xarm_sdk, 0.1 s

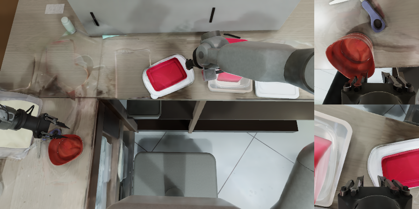R 595 -80 57, 35 10 -93, -25 97 2, 35. L 291 424 95, -9 -49 -87, 99 -9 -5, 35. Camera 148 4 918, 30 7 -95, 2 -100 -7
right.set_servo_cartesian([594.9, -80.3, 56.8, 179.1, 21.4, -166.1])
right.set_gripper_position(333)
left.set_servo_cartesian([291.4, 423.8, 94.8, -176.9, 29.9, 86.3])
left.set_gripper_position(337)

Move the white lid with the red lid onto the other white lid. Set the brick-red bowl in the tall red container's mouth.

right.set_servo_cartesian([594.7, -79.5, 47.3, 180.0, 20.6, -164.3])
right.set_gripper_position(342)
left.set_servo_cartesian([291.6, 423.8, 95.0, -176.9, 29.9, 86.3])
left.set_gripper_position(341)
